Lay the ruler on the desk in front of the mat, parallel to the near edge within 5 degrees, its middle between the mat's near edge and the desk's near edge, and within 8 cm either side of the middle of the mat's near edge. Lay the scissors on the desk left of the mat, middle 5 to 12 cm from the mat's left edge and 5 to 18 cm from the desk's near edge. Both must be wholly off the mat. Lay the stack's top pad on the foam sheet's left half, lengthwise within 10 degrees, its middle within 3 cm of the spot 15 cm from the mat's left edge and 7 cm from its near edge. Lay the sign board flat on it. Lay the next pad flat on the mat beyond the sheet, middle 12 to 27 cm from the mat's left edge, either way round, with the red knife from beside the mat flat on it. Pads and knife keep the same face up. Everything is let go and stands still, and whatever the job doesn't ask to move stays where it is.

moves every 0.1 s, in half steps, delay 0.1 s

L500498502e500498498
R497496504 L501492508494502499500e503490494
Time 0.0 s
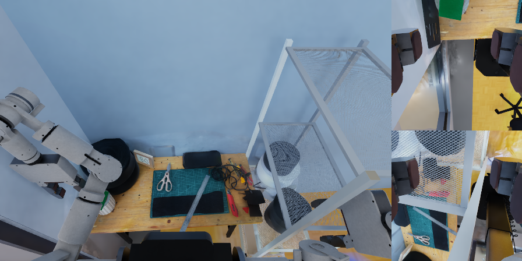C550 R620694305498596527503527404101e630624202 L377708334500600501600500501102e425661338

R497496504 L501482516490506498500e506480491
L504476525488510500500e508472487
L508470536486512502500e511468484
L513468547485514504500e511462480
L520466554487518506500e512460478
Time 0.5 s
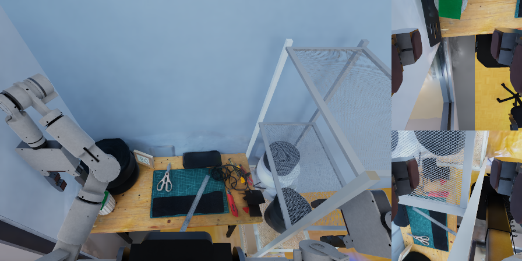C550 R620694305498596527503527404101e630624202 L378703340499600491600500496102e426655335

L531466560489520508500e512460476
L538466563491522509500e510460473
L547466562494524509500e508460475
L554468557498522510500e510466475
L555472549500520510500e510472477
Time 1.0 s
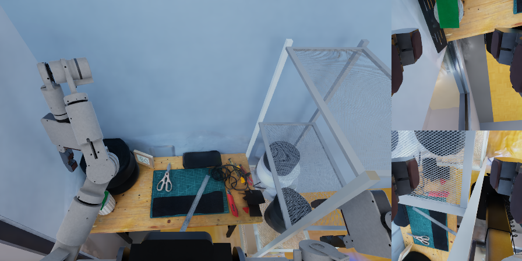C550 R620694305498596527503527404101e630624202 L387695356490598484598506479102e429646329

L550478541501518508500e507476481
L540482529501514506500e507482485
L526488516501510504500e506490491
L511494506e505498495
hold
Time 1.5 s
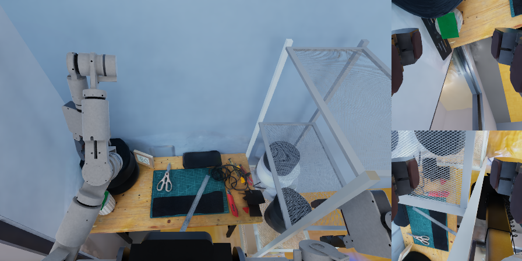C550 R620694305498596527503527404101e630624202 L396690364483598486594512468102e430641326

hold
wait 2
L500500502e502500498
L501502508502496498500e500498498
L501504516507494495500e498494498
L498504524509492493500e497490495
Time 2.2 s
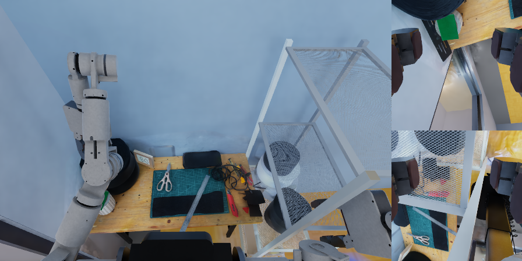C550 R620694305498596527503527404101e630624202 L397690366484598488594512469102e430640325

L497506530509488491500e493484493
L500508536512484490500e491480491
L501510541512482488500e491480491
L501512545512482486500e487476490
L501516547512480486500e488474488
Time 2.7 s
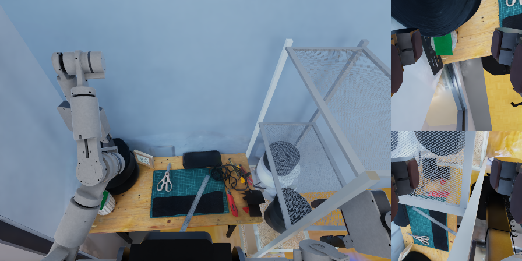C550 R620694305498596527503527404101e630624202 L397693375493600497598506483102e428636323

L502520547511476484500e488474486
L506524548509476483500e484472485
L509530546507474485500e486472484
L515536543505474485500e487472482
L520542540505476485500e487472482
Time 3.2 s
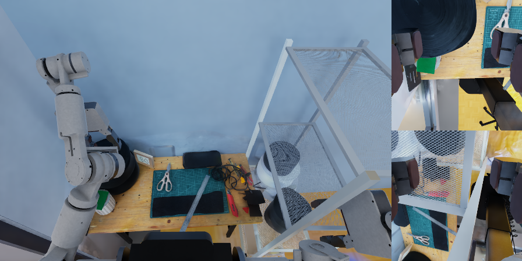C550 R620694305498596527503527404101e630624202 L398699388507600506599493507102e424629320

L525548534502478486500e489472480
L532554529498480489500e485472481
L541558525497482491500e485472481
L547562520497484493500e489474480
L553564513495486495500e489476482
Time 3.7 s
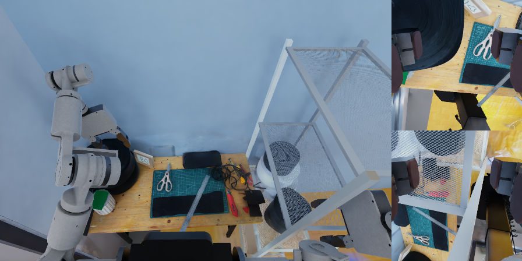C550 R620694305498596527503527404101e630624202 L405714397515598508594483528102e420621315

L562564506496490497500e489476482
L569562501498494500500e491476478
L574558496e493478481
L578556492500502502500e493480483
L583552489501504504500e495482483
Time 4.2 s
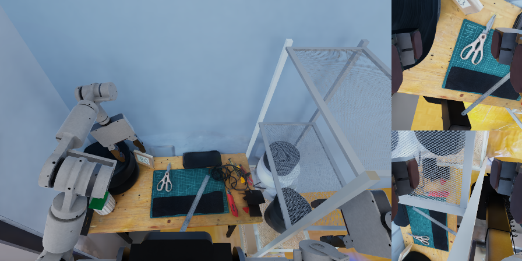C550 R620694305498596527503527404101e630624202 L421731399515599508592483536102e418615310

L589546486503506505500e497482481
L590542482503510505500e499484484
L592536481506512503500e501486484
L593532477508512503500e503486480
L589526474508514503500e503486480
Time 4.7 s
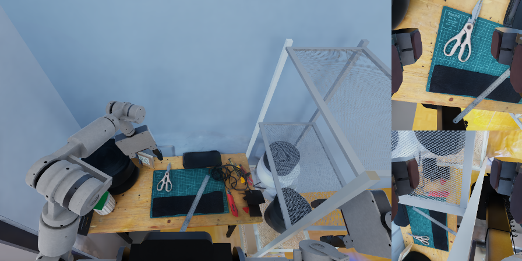C550 R620694305498596527503527404101e630624202 L444743395512599510594485530102e418611305

L588520472508516501500e503488482
L584516471508516499500e503488482
L577512472508514499500e505490485
L569510473506512499500e504492487
L559508473506512499500e504494488
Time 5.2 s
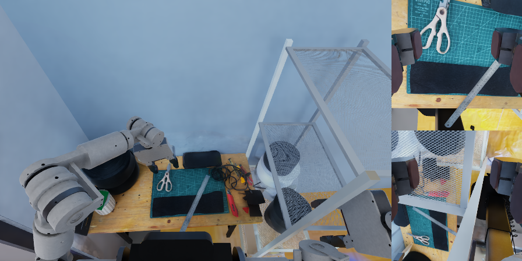C550 R620694305498596527503527404101e630624202 L465747388513598516597484518102e419608301

L546506477506510499500e502494490
L533502483504508501500e501496494
L520500491e502500498
L511500496e502500500
L504500499
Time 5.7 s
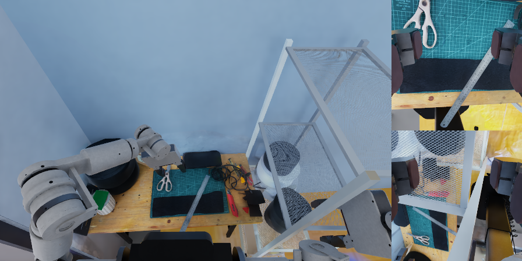C550 R620694305498596527503527404101e630624202 L474749384515597518598483511102e419607299

hold
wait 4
L494510501498502502500
L488520500495506503500
L486524500495506503500e467512539
L484526499497506504500e461512542
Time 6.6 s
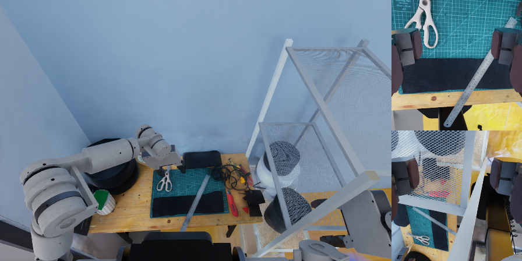C550 R620694305498596527503527404101e630624202 L473750384513598517598485509102e418608301

L488526496495508503500
L487526496495506503500
L490520500498504502500
L488520500497506504500e468518537
L486524500495506503500e462524547
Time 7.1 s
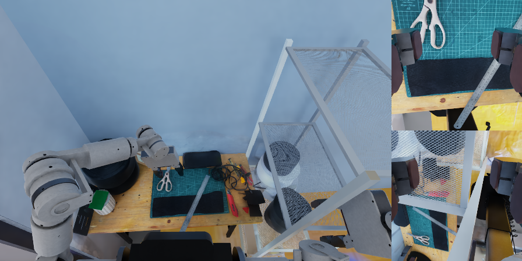C550 R620694305498596527503527404101e630624202 L469756384511598514599488504102e413611309

L490526496493506503500
L488526498495506503500
L486524500497506504500e478522533
L484524499495506503500e472526536
L490520496495506503500
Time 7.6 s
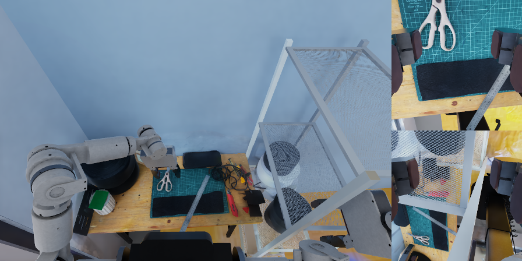C550 R620694305498596527503527404101e630624202 L465762385508599509600492499102e407617318

L490520498497506504500
L488524500497506504500e483526530
L486526500495506503500e476532535
L488526496493506503500
L488524498495506503500
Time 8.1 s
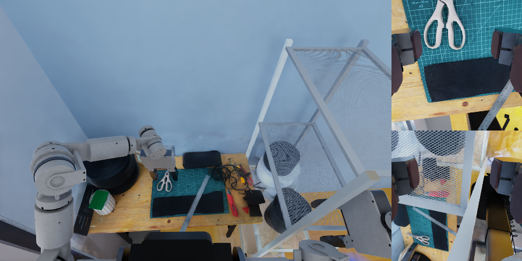C550 R620694305498596527503527404101e630624202 L461768384505600505600495494102e403623325

L488522500497506504500
L488520500497506504500e484524522
L494512499e480522521
L498512498
L496514499498502502500
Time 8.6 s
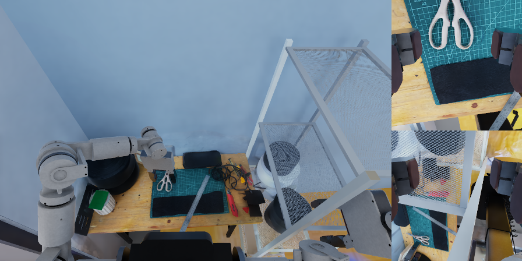C550 R620694305498596527503527404101e630624202 L459773384503600503599498489102e401628330

L494516499
L496514499
L496512501498502500500e490516513
L496512501e490518515
L498512498500502502500
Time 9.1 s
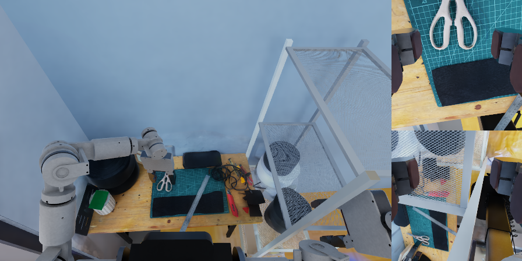C550 R620694305498596527503527404101e630624202 L457777384502600501599499488102e400631332

L498508498
L498508500e492512509
L498508502498502500500e488514512
L498508498
L498506500
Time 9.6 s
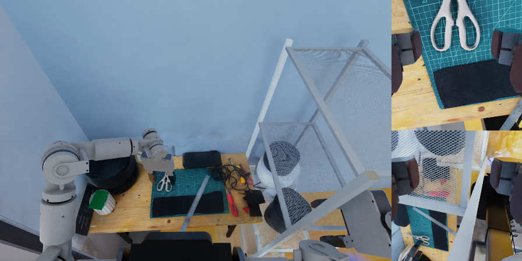C550 R620694305498596527503527404101e630624202 L457779384501600501599499486102e399633334

L498504500
L498504500
L500506500500502502500
L498506500
L498504500e493510507
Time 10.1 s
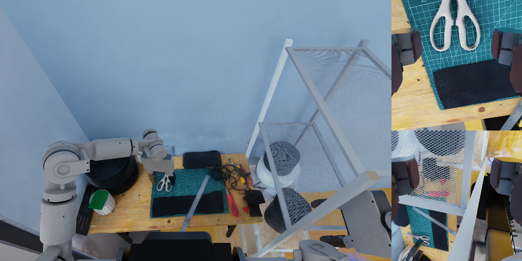C550 R620694305498596527503527404101e630624202 L457780384501600500599499486102e399634334

L498504500e491510509
L500506500
L500506500
L498504500
L498504500498502500500
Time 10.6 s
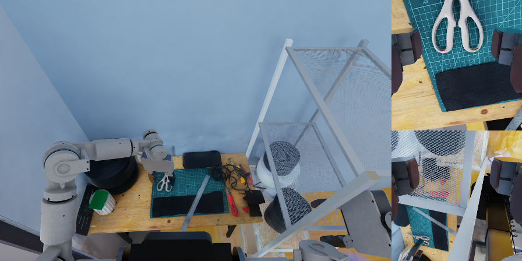C550 R620694305498596527503527404101e630624202 L456781384500600500599500485102e399635335

L498504500
hold
hold
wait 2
L500512500500498500500
L502524498
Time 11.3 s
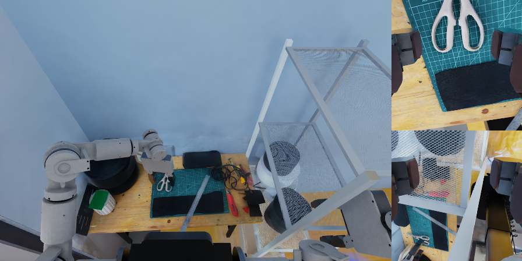C550 R620694305498596527503527404101e630624202 L456782384500600500599500484102e398637336

L502530498500496502500
L502530498
L502530498500496500500
L500522498
L498518498
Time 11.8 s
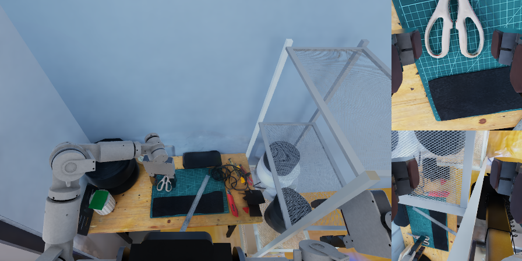C550 R620694305498596527503527404101e630624202 L457789384501600500599499488102e400640338

L500520500e492520511
L500520500e490520513
L500518498
L500512498
L498508498
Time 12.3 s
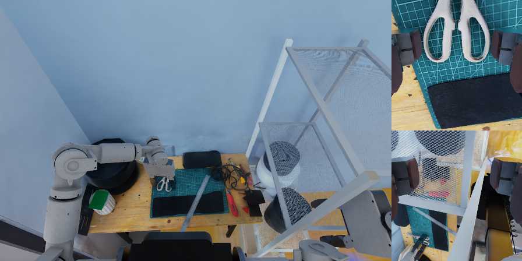C550 R620694305498596527503527404101e630624202 L456793384500600500599500488102e400643339

L498504500500500500485
L500502500500500500485
hold
L500500500500500500506
hold
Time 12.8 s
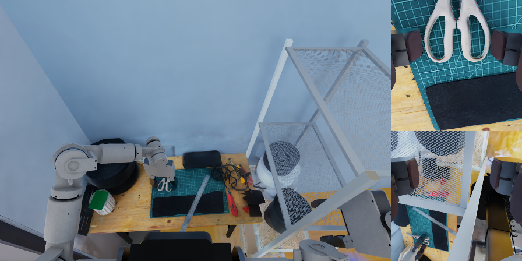C550 R620694305498596527503527404101e630624202 L457794384500600500599500488089e400643340

hold
hold
hold
hold
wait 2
L500500500500500500490
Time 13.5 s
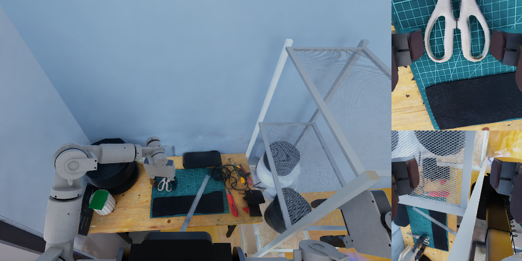C550 R620694305498596527503527404101e630624202 L457794384500600500599500488088e400643340

L500500500500500500490
hold
L500500500500500500507
hold
hold
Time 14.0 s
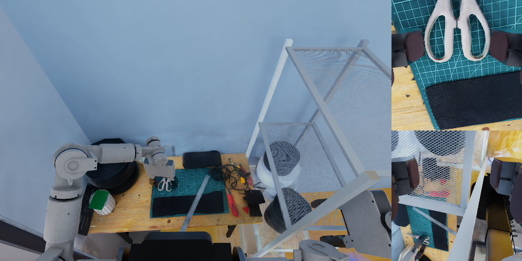C550 R620694305498596527503527404101e630624202 L457794384500600500599500488076e400643340

hold
hold
hold
L500500500500500500493
L500500500500500500493
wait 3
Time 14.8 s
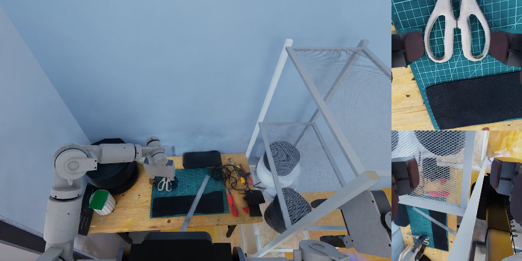C550 R620694305498596527503527404101e630624202 L457794384500600500599500488074e399643340

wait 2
L500488500
L500476500
L502476500
L502476502
L500474502
L500470502
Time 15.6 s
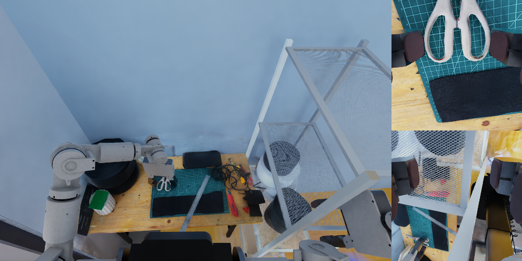C550 R620694305498596527503527404101e630624202 L456790383499600499599501488074e399641339

L502470500
L502470500
L502470502
L500470502
L502478502
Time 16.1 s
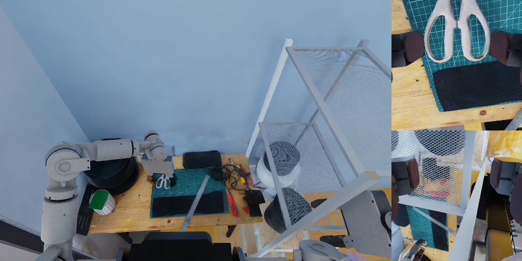C550 R620694305498596527503527404101e630624202 L456783383499600499599501488074e398638337

L502490502
hold
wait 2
L495500491498502502500e503494496
L479508468493504503500e506482489
L457514442489506504500e510466477
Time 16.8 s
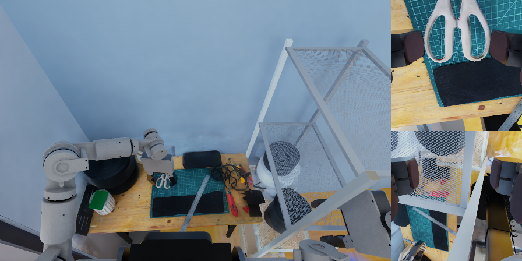C550 R620694305498596527503527404101e630624202 L456781381500600497599500487074e398636335

L434516420487508508500e518454464
L420514408485506508500e525446456
L409508402483502507500e529442448
L406500408485496506500e532442440
L410492417489490502500e531442436
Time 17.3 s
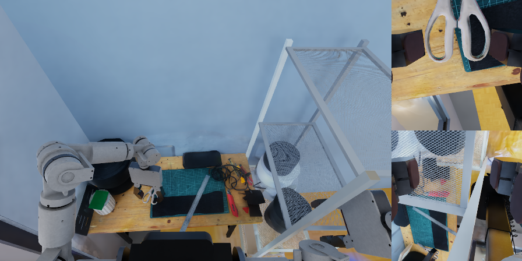C550 R620694305498596527503527404101e630624202 L437784357495598483598502482073e404624325

L420486432494484499500e529446434
L433484449498482498500e528456438
L447484465502482498500e525464445
L461488479504486499500e519474458
L477492490504492499500e510486473
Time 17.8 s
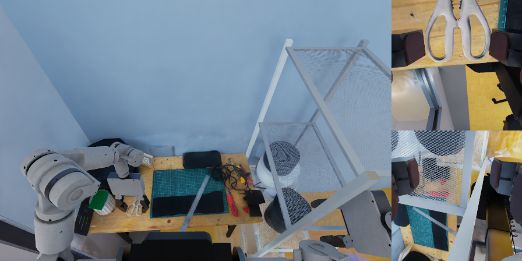C550 R620694305498596527503527404101e630624202 L421781342499598479600500495073e410613311

L490496496e504494488
hold
hold
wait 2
L500512502
L500524500
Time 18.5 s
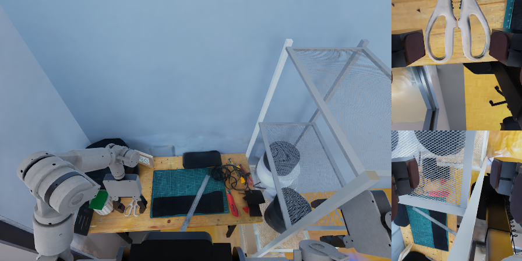C550 R620694305498596527503527404101e630624202 L419780342500598481600499498072e411611309

L500526498
L498526498e472510524
L498528500e465512527
L505526497
L503520496498500500515
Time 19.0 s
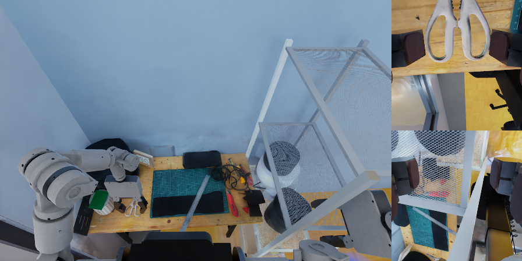C550 R620694305498596527503527404101e630624202 L418787343500598481600500498072e408613313

L500516498500500500515
L500514498500500500523e482506513
L498514500500500500513e477508517
L502512498498500500512
L500510498500498500508
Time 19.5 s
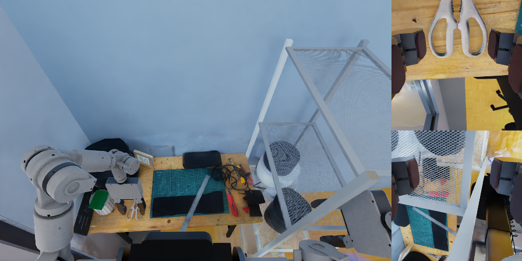C550 R620694305498596527503527404101e630624202 L418791342500598481600500498096e406615316

L500502500
L500494498e477498502
L500484500e470494499
L500474500e464490494
L502470500e467488493
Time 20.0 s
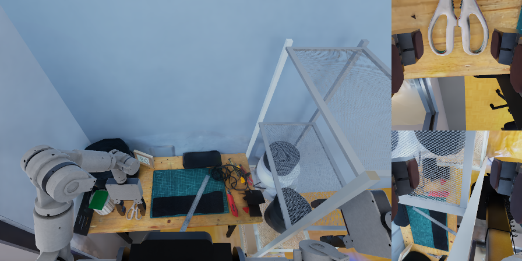C550 R620694305498596527503527404101e630624202 L418790342500598480600500498102e405615316

L502472500e469488491
L500472502e471490491
L500484502e476496498
L502496500
hold
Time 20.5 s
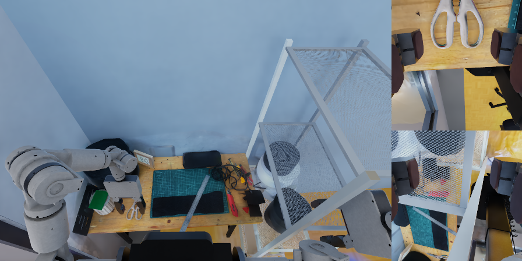C550 R620694305498596527503527404101e630624202 L418784342500598481600500499102e400612313

Le493502505
Le491502505
hold
L509492495498502500496
L518486491
L522484491500504500500
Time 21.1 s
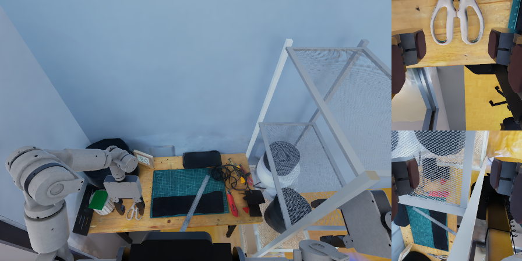C550 R620694305498596527503527404101e630624202 L419783340500598479600500498096e401612313

L522482491
L522482491500504500500
L519482493e490496496
L522484491500504500500e486496498
L515490494
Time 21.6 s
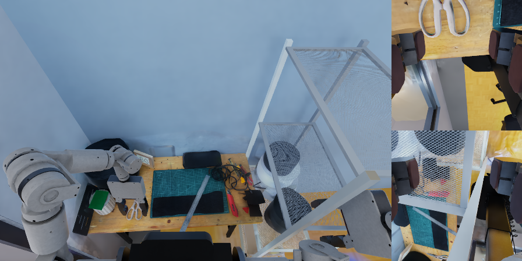C550 R620694305498596527503527404101e630624202 L424779338499598479600500494097e402610310

L515496492500502500495
L522498489500504502495
L526498488
L526498488498504500500e497504508
L526498488e490504511
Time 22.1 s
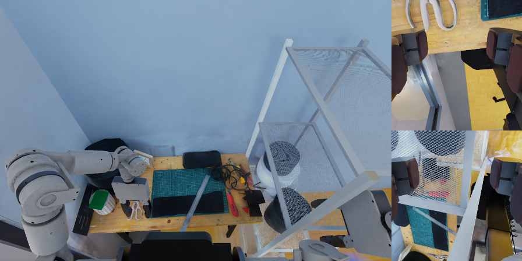C550 R620694305498596527503527404101e630624202 L430777336497598479600501491091e404610309

L528498488500504500500
L526500488500506500500
L520500491e499504508
L520500491498504500495e494506509
L526498488498504500494
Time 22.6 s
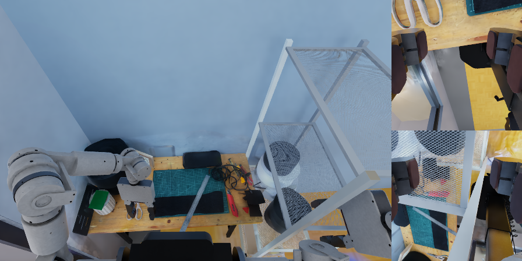C550 R620694305498596527503527404101e630624202 L436777334497598479599500488087e404610310

L528500488500504500500
L524500488
L524500488500504500500e498508512
L526500488498506500500e493510515
L528498488
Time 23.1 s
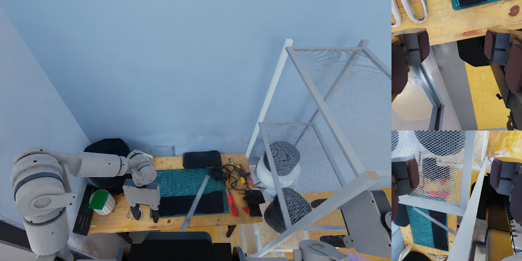C550 R620694305498596527503527404101e630624202 L443777331496598479599501484085e406611311

L522500489500504500500
L520500489500504502495
L524500488e506508511
L526502488500504500500e502510512
L527502486498506498500
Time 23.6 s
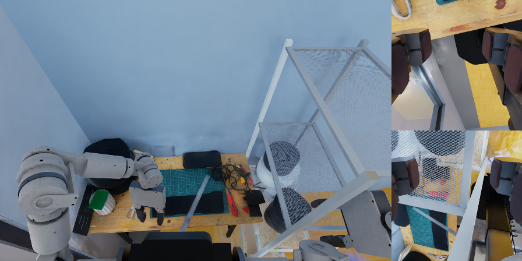C550 R620694305498596527503527404101e630624202 L449777328495597478598501481080e408612313

L526500488498504500500
L526500488500504500500
L526502488500504500500
L520500489
L522502489500504500495
